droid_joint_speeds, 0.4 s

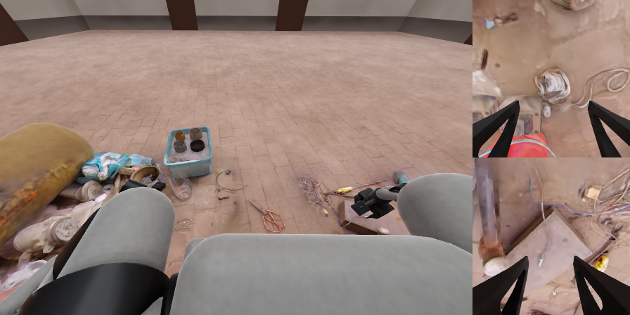R joints 3 80 -14 -90 -33 -27 -51, 365 -486 129, 1 -1 -100, 93 38 0, 55. L joints 18 52 10 -109 15 69 -32, 366 420 87, 13 -4 -99, -20 -98 1, 83. Torso joints 29. Base. Camera 65 61 759, 70 0 -71, 1 -100 0

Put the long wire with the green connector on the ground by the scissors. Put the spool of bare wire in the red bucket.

[0.00, 0.04, -0.01, -0.03, 0.03, 0.00, 0.00, 0.39, 0.00, 0.02, 0.00, -0.02, 0.04, 0.01, 0.00, 0.08, -0.018, 0.000, 0.000, 0.000]
